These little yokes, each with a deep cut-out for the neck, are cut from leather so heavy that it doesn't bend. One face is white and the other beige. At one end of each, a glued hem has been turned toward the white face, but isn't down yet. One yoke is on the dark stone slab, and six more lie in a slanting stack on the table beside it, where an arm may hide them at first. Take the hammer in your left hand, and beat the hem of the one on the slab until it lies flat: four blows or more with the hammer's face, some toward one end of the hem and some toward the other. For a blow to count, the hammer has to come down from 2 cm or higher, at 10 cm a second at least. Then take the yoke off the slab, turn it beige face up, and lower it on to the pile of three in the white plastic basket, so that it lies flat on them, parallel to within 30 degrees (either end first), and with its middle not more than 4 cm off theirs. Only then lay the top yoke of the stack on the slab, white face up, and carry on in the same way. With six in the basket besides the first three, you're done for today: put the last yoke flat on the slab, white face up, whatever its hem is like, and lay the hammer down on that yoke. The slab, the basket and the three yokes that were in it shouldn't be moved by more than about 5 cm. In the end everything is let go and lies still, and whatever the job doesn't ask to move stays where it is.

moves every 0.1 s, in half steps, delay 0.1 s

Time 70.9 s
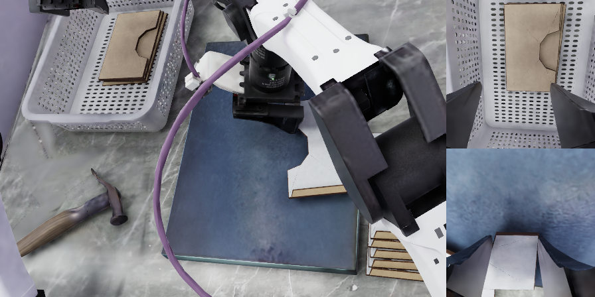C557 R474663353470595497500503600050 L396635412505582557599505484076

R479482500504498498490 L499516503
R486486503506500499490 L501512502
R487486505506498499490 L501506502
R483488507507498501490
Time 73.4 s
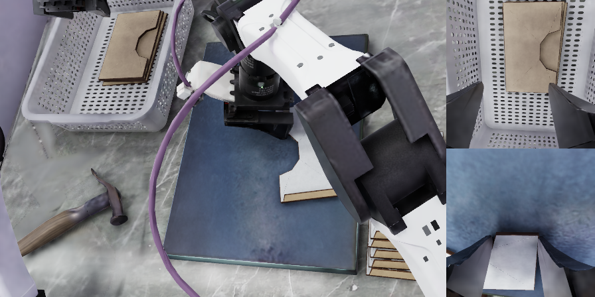C557 R472666353470595496499504600069 L396641409506585552598504482063

R497500504 L490454414505526493500
R496500505 L488428420515528490500
R497500506 L492430452518522490500
R497500506 L496446450515522490500
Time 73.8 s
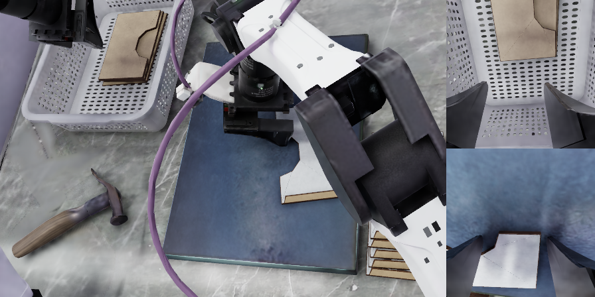C557 R472666353470595497499503600071 L393637394513586548596501472062

R497502506 L500466441509526491500
R496502505 L497480415501528490500
R496502505 L498472433504524491500
R496504505 L496466429507524492500
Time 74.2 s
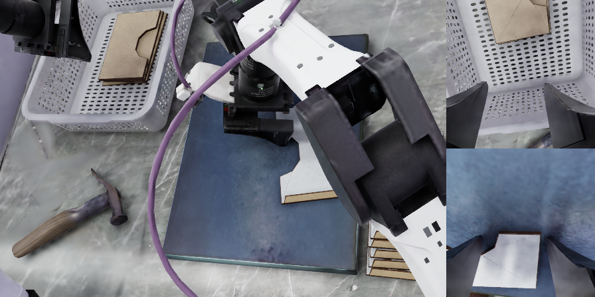C557 R472666353470595497499503600071 L392635386521586547593498463062

R497506506 L497472420504526491500
R497506506 L497486399499530489500
R497506506 L499486423500524491500
R497506506 L500498420500526491500
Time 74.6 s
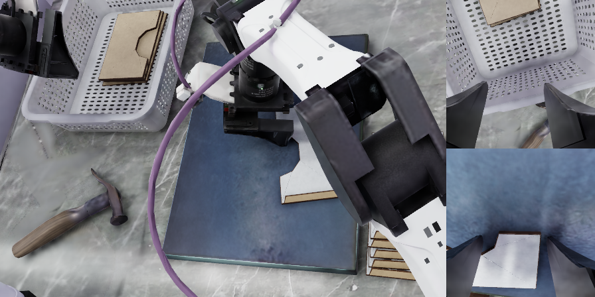C557 R472666353470595497499503600071 L390632375528585545589496454062

R497506506 L501512415497528490500
R497506506 L498526396494532489500
R496506505 L501514422497524490500
R496506505 L504514423501526490500
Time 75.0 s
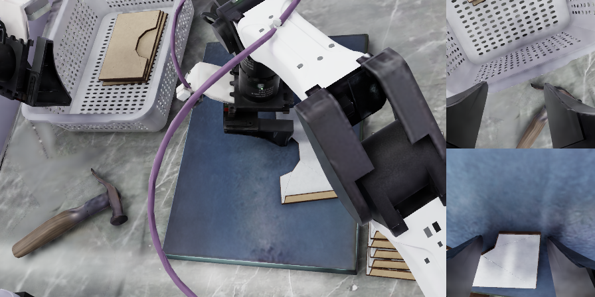C557 R472666353470595497499503600071 L388635364534586539583492445062

R496506505 L506520419500528488500
R497506506 L504534402498530488500
R497506506 L502522424499524489500
R497506506 L506522424499526489500
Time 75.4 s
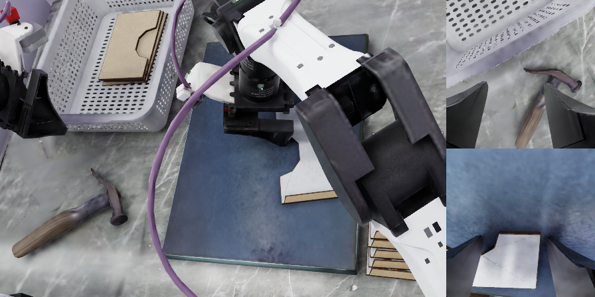C557 R472666353470595497499503600071 L386639353539585535577490437062

R497506506 L507526417498530488500
R497506506 L506538399495532487500
R497506506 L508528414495526487500
R496506505 L511532419497528486500
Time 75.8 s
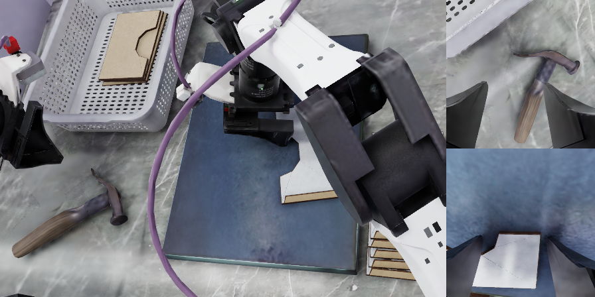C557 R472666353470595497499503600071 L385643343545585529570487430062

R496506505 L513542423497532486500
R496506505 L512550418494532485500
R497506506 L516564430494532485500
R498506505 L520570446496532484500
